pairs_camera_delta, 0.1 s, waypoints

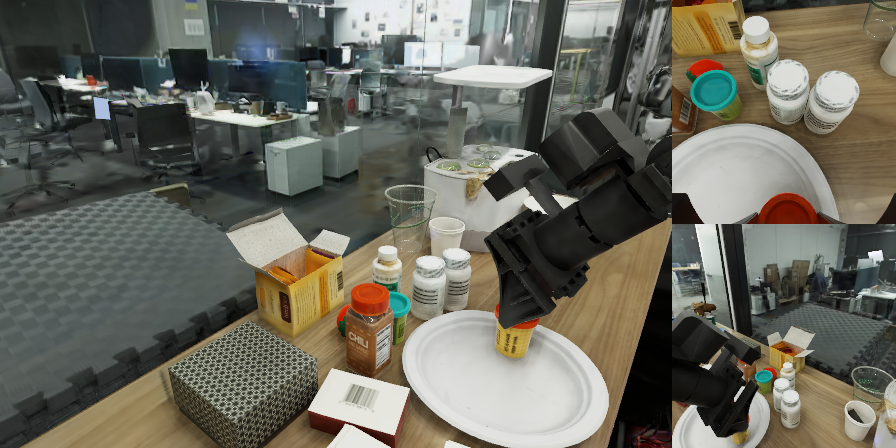R 221 107 532, -46 52 72, 70 -29 65, 47. Camera 374, -1 -92 -39

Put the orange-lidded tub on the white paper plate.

position x=+0 y=+0 z=+0 rotation rx=+0.0 ry=+0.1 rz=+0.0 grip=-10
